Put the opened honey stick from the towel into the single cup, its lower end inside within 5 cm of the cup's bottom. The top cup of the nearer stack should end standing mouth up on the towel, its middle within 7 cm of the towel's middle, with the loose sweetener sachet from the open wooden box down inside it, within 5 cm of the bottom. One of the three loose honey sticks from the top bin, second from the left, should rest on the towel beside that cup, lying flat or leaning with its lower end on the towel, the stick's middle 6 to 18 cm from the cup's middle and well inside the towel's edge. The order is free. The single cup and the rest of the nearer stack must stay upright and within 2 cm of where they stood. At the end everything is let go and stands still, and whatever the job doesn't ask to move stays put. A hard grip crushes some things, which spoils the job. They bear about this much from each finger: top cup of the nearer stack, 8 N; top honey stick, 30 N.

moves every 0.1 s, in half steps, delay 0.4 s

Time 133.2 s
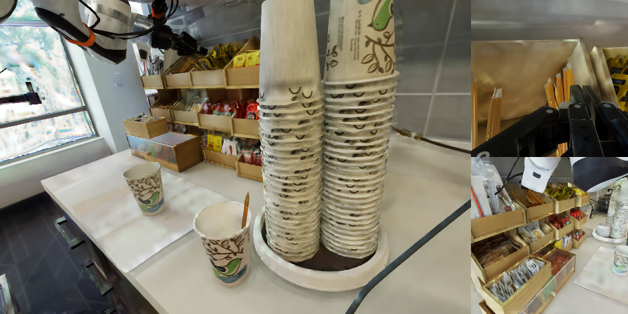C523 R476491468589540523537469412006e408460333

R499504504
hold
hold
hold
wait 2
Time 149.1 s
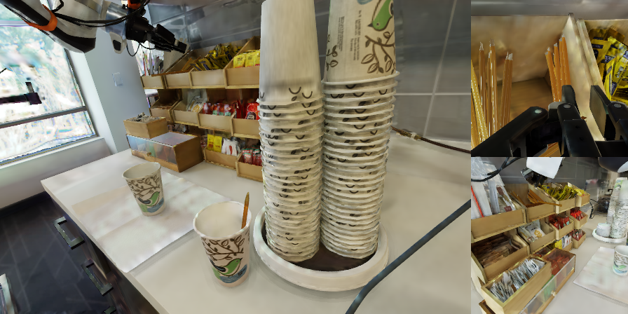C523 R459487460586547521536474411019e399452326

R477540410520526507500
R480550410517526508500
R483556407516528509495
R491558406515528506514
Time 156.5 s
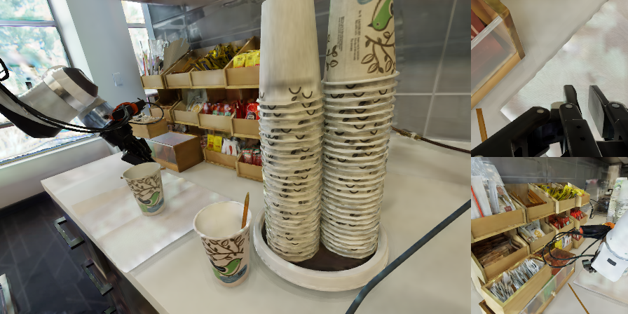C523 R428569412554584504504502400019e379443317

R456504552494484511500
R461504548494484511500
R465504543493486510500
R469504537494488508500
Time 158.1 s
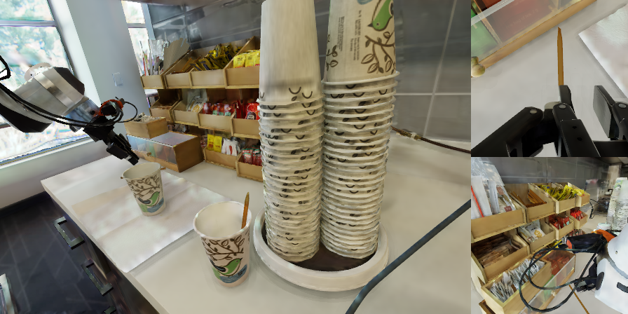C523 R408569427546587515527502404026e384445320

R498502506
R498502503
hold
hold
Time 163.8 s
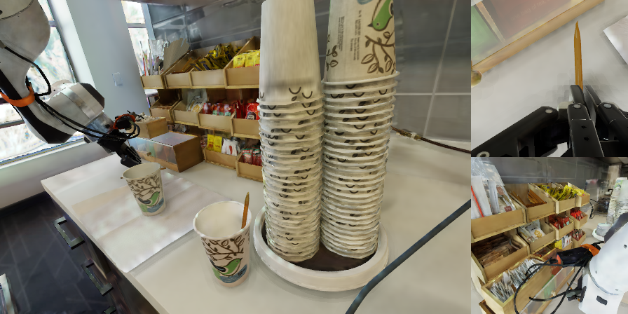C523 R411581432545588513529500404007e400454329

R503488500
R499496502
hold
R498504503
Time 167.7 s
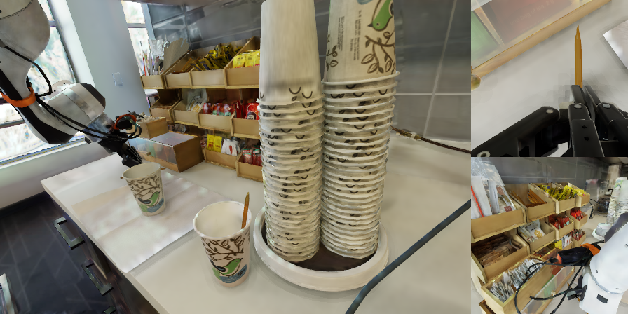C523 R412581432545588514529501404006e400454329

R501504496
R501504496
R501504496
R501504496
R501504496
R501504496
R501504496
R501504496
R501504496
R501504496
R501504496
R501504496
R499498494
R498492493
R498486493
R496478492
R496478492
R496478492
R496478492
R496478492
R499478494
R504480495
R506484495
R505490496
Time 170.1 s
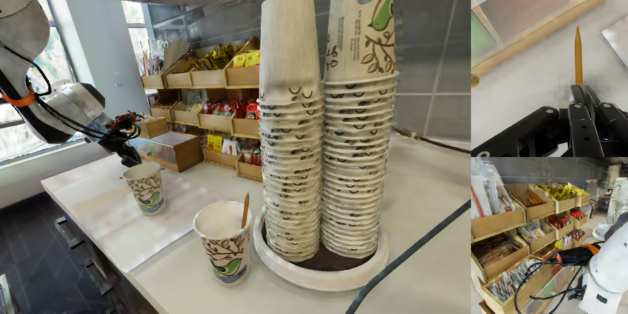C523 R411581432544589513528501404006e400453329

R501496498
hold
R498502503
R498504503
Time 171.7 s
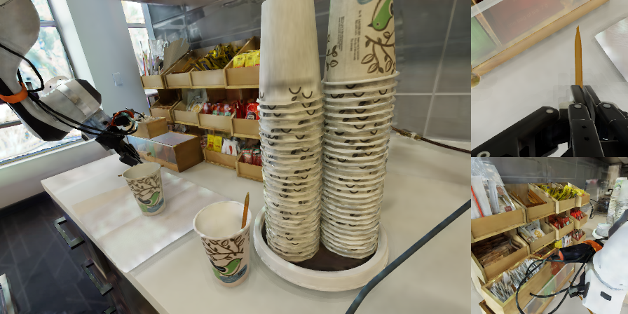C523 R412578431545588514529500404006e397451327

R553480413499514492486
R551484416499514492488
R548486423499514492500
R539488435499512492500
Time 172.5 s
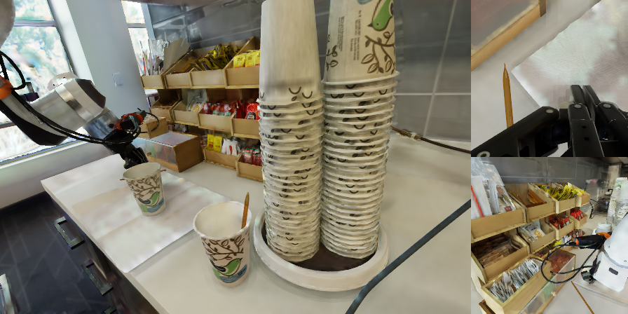C523 R425578413544590508515501401006e389446318

R516498475498504496494
R514502481498502496514
R512504484
R512508487
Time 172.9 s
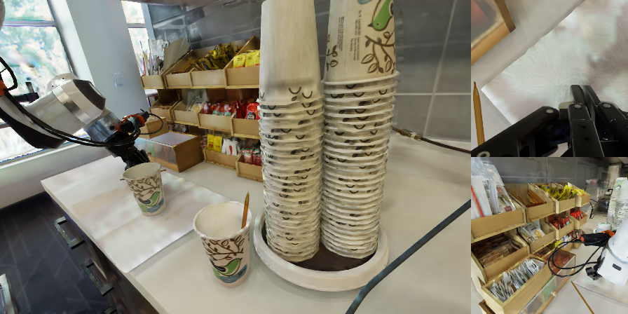C523 R428579408545589506511501401006e385444317

R510506490501500496493
R506506495501500496486
R504504498502500497489
R500502500502500497511
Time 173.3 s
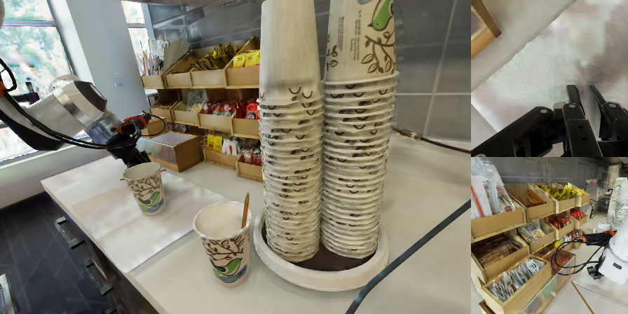C523 R430580405545589504510500401017e385444317

R500502500501500498511
R502502501501502498508
hold
hold
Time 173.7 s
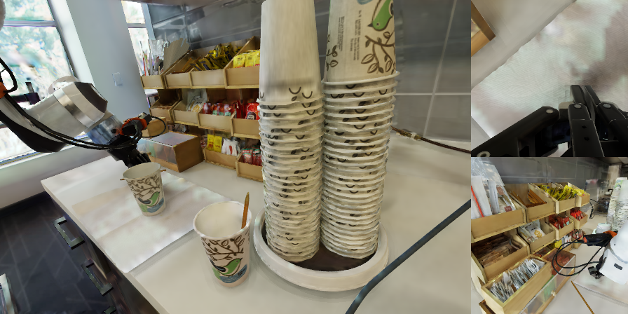C523 R431580404546589504511499401008e385444316

hold
hold
hold
hold
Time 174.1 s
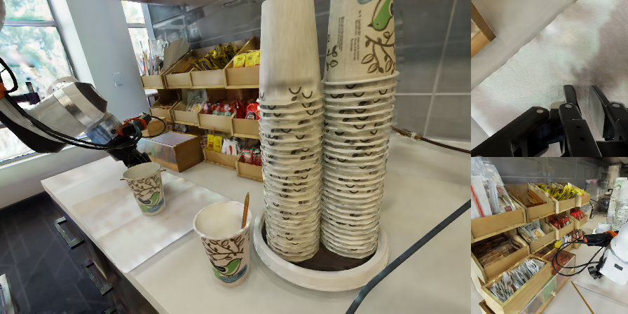C523 R431580404547588505510500401018e385444316

hold
hold
hold
hold
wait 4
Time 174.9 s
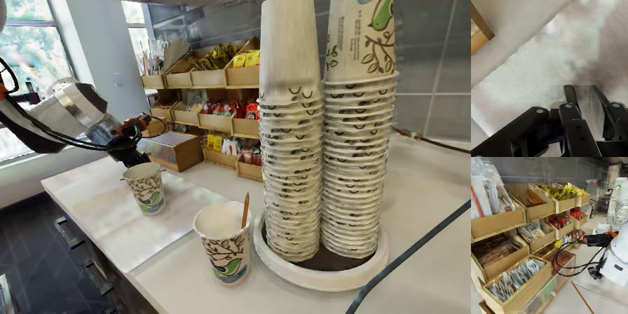C523 R431581404546588505510500400018e386444317

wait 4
R480482523500494500500
R462462547500490500500
R445462569500484500500
R438470579498482499500
R443484569498484499500
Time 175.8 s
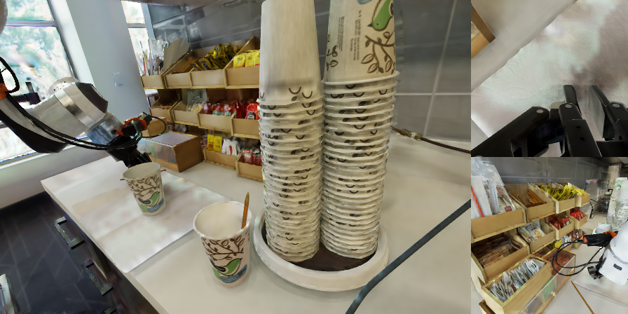C523 R431580405547588505510500400018e386444317

R445498566497486500500
R453506562498486503500
R458508559499488504500
R463510552499490504500
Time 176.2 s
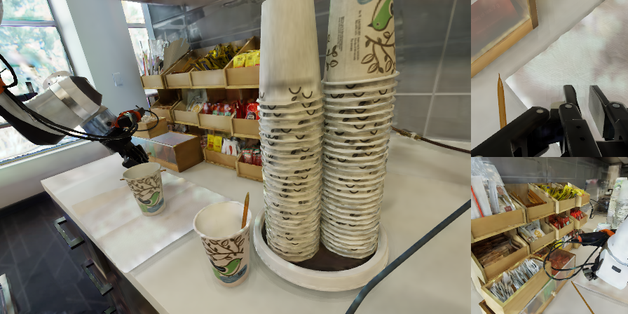C523 R425576414547588509516501401018e385445318

R473508535500494503500
R480516527
R484520518
R486524515
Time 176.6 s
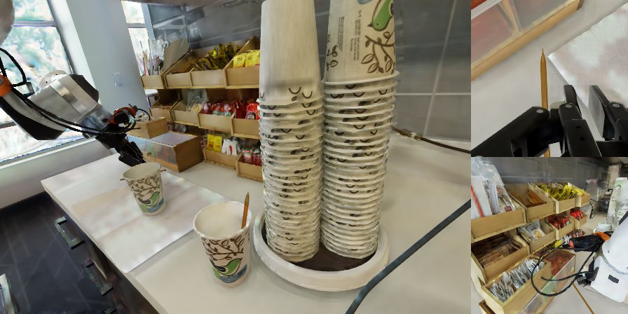C523 R418575422547588511523500403018e390447321

R488524513
R489522512
R492520511
R494520508
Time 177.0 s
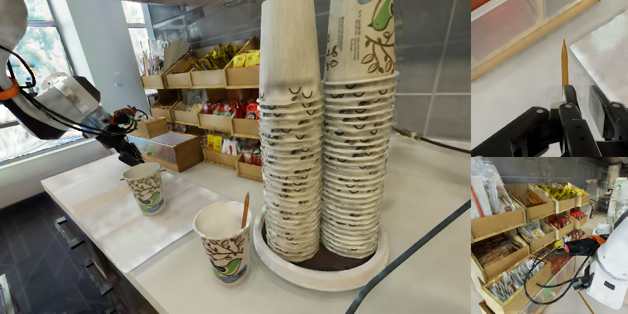C523 R415577426546588512525500403018e395449324

R495520506
R495516504
R495510504
R496504502500498500488
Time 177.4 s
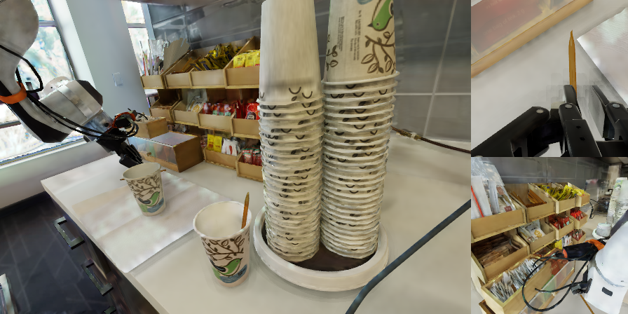C523 R414580427546588512525500403018e398451326

R496502502500498500488
R496502502500498500492
R496502502
R497502500
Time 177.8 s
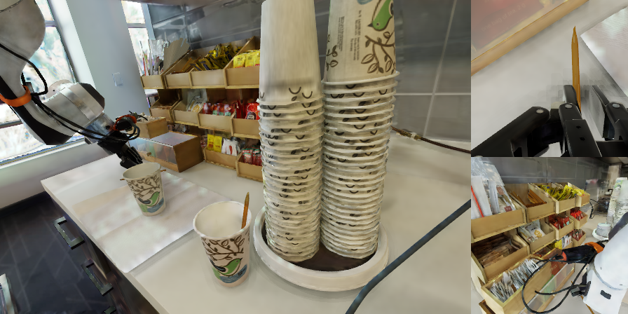C523 R414581428545588512525500403016e399452327

hold
hold
hold
hold
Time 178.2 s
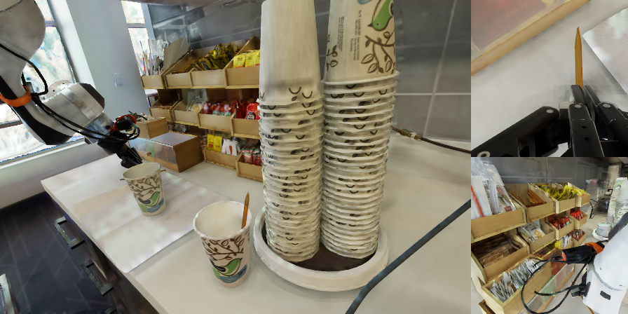C523 R414581428545588512526500403006e399452327

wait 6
R500502497
R498502496
R498502496
R498502496
R498502496
R498502496
R498502496
R498502496
R496494495
R498484493
R505484484498502499494
R512482474498504499514
R525482461498506499500
R532482451498508499500
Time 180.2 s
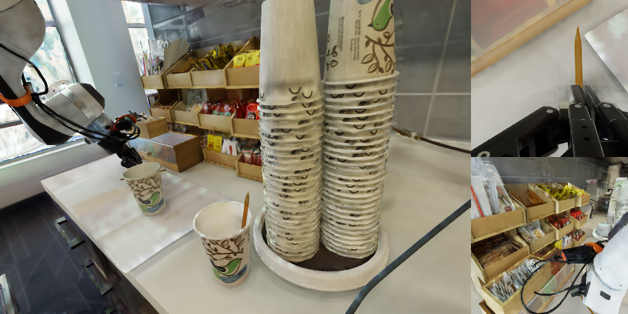C523 R413581428545588513526501403006e399452327

R540482440497510498491
R543482437498512496485
R544482435498512496490
R543484433498512496500
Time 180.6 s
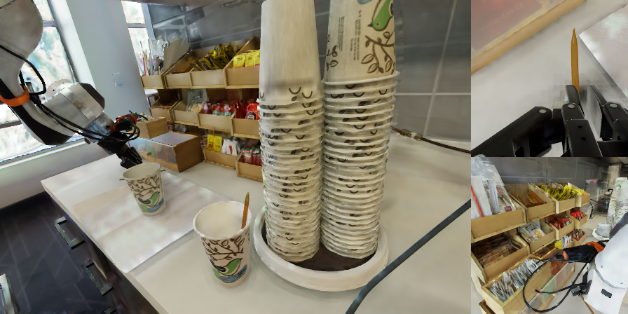C523 R414581427544589512524501403018e398451326

R542484434498512496500
R541484436498510496500
R531484448496508495500
R527484455496508495494
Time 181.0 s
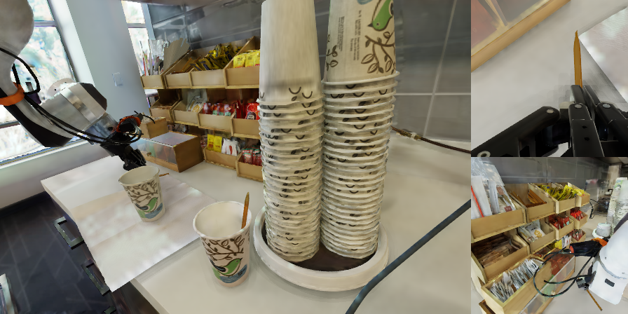C523 R420581419544589510519501402006e395449322

R525484461498506496514
R522484464498506496500
R522484467498504496500
R519486472498504496491
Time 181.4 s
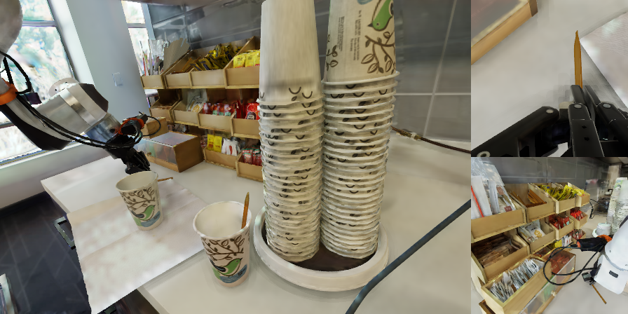C523 R425581412545589507514501401006e391446319

R518488476498502496485
R518492479498502496490
R518494479
R518496479
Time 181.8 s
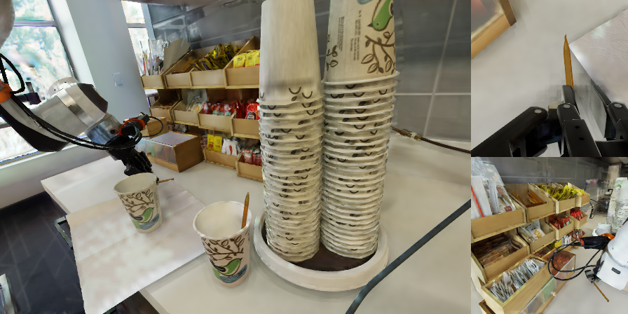C523 R428581408545589506512501401018e388445318

R517496480
R513496482
R512496484
R509496484
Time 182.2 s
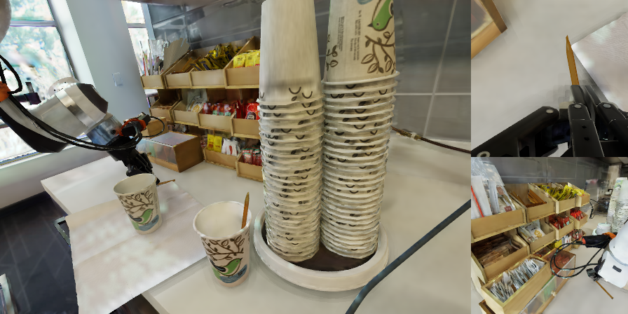C523 R429581407545589506511501401006e387445317

R507496488
R503496492
R500496497
R499496502
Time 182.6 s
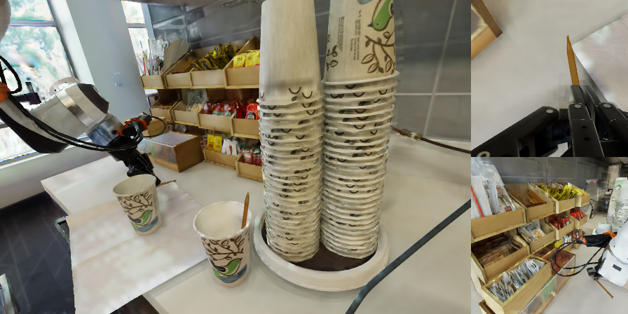C523 R430581406545589506510501401006e387445317

R499496504
R501496506
R501496506
R501496506
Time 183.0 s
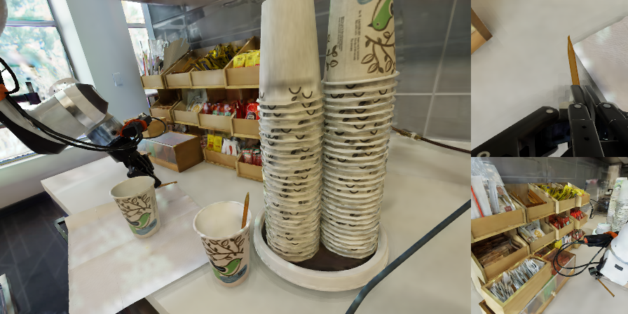C523 R431581404546589505511500401006e386444316

R501498506
R502498504
R502498504
R502498504
R502498504500502500514
R500498503500502500509
R499500502500502500505
hold
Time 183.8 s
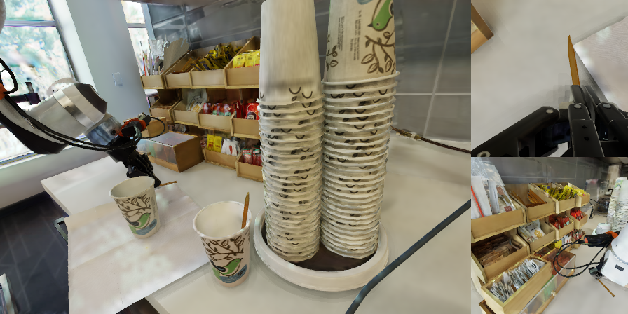C523 R431581404547588505511500401006e385444316

hold
hold
hold
hold
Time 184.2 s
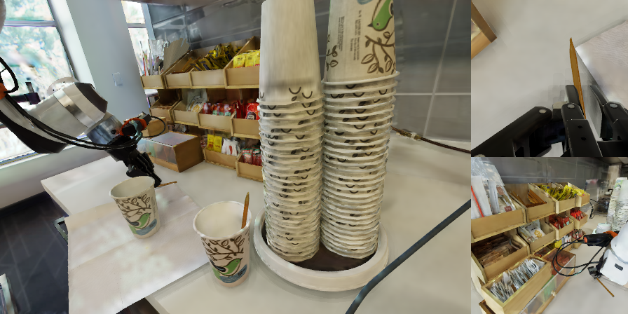C523 R431580404547588505511500401015e385444316

hold
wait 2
R493494500499496512500
R488488499496494522500
R488486499496488532500
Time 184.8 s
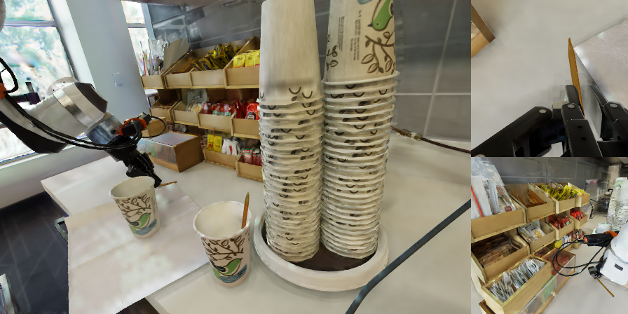C523 R431580404547588505510500401015e385444316

R496484499496482535500
R500486497496480535500
R499492494495480536500
R499496494497480538500
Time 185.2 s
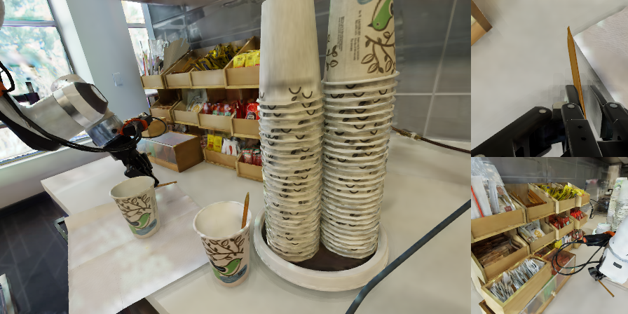C523 R429581404539592503509499400015e385444316

R499498494497480538500
R504504495496484525500
R506512499498488516500
R504514501498492509500
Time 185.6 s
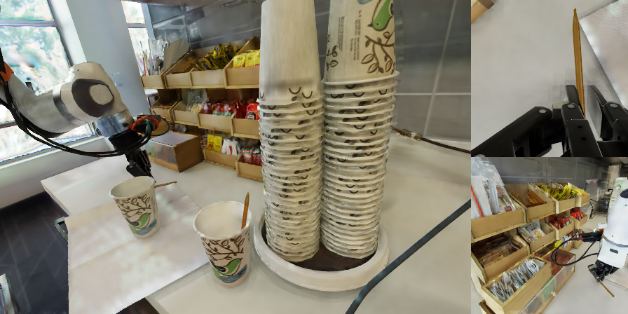C523 R426580404519598502516499401015e383444315

R504516501500494507500
R510518500499494504500
R514514501499494502500
R517510500
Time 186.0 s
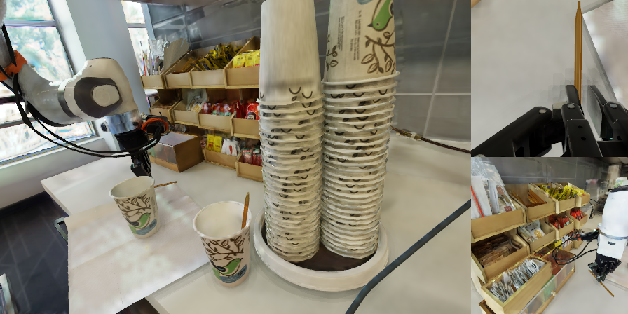C523 R425580403507600501521500402015e385444315

R517506500
R500500500500500500500
R500500500
hold
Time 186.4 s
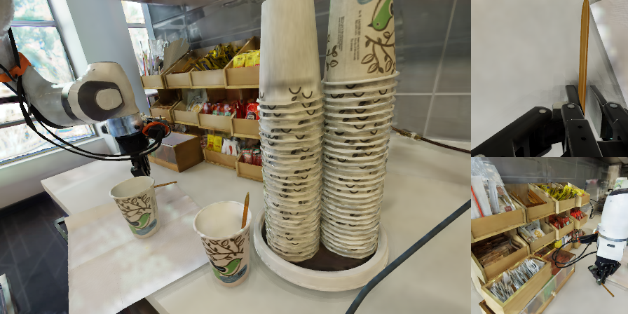C523 R424582403505600501522500402015e388445315

hold
R504500498
R505500496
R505500496
R510500497
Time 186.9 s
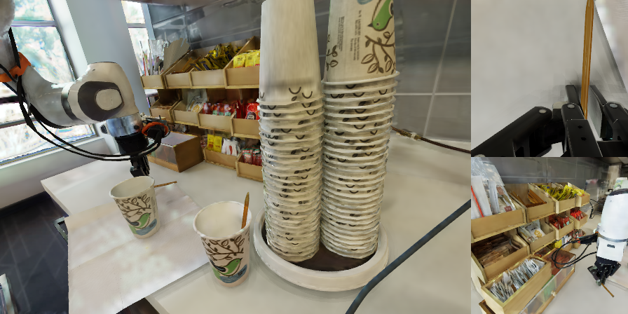C523 R423582404504600501522500403015e388445315

R516500499
R517500500
R520500503
R518502503
R515502504
R510504503
R509504502
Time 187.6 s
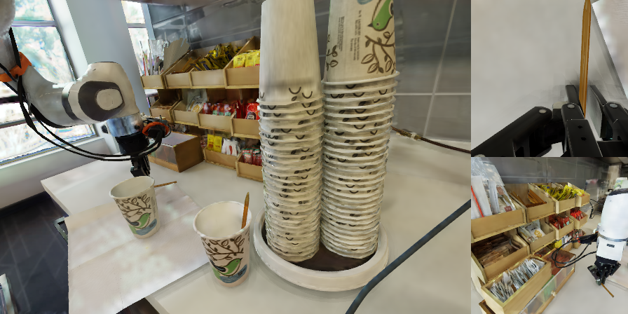C523 R424582404504600501522500402015e388445315

R509504502
R510502500
R509502502
R507502500
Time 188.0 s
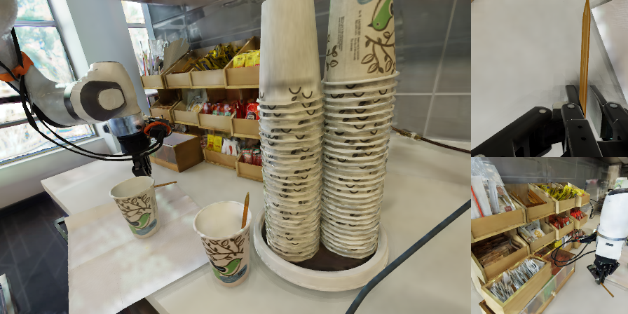C523 R425582404504600502521501402015e389445315

R504502501
hold
hold
hold
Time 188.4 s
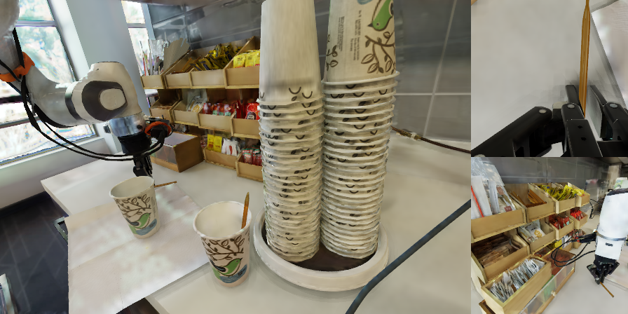C523 R426582404504600501522500402015e390445315

hold
hold
hold
hold
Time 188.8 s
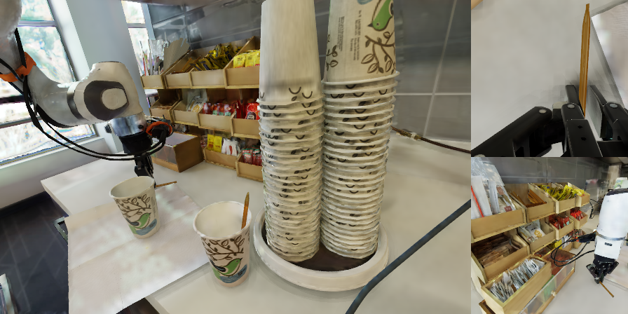C523 R426582404505600501522500402015e390445315

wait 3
R498504499
R498506499
R498506499500500500491
R498506499500500500491
R498506499500500503494
R498504496
R498504496
R498504496
R498504496
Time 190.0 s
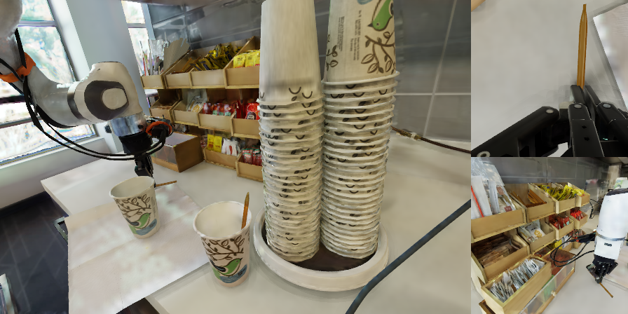C523 R426582404505600501522500403006e391445315

R498504496
R498504496
R498504496
R498504496
R498504496
R498504496
R498504496
R498504496
R498504496
R498504496
R498504496
R498504496
R498504496
R498504496
R498504496
R498504496
R497496498
R498488499
R497480500
R497470500
R499472502
R503472500
R504476498499496494494
